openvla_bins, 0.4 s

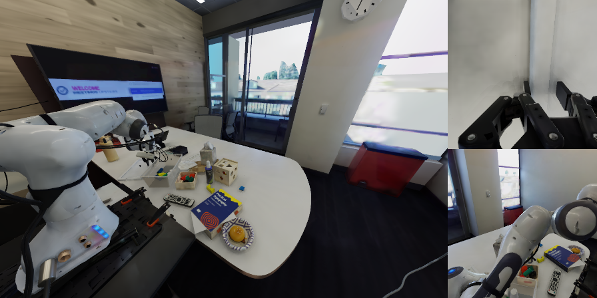R -682 152 1168, -19 86 47, -98 -14 -14, 41. Camera 660, -1 -90 -44

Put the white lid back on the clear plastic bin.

128 128 127 128 128 128 120
